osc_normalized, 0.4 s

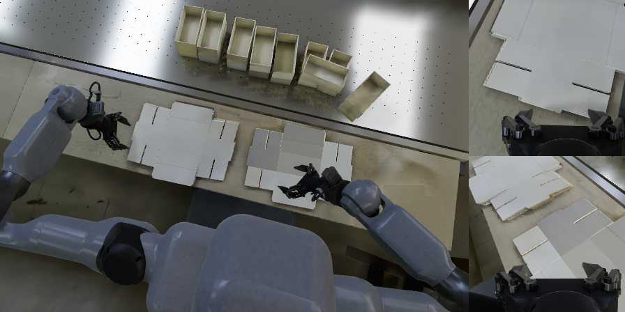R 315 -114 80, 17 57 -80, 88 -46 -14, 89. L 325 461 46, 4 -35 -94, -95 -30 7, 89. Camera 91 12 1208, 22 6 -97, 25 -97 0

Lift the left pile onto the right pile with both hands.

[0.021, 0.717, -0.082, 0.011, 0.010, -0.002, -1.00, -0.125, -0.050, 0.015, -0.261, 0.008, 0.212, -1.00]
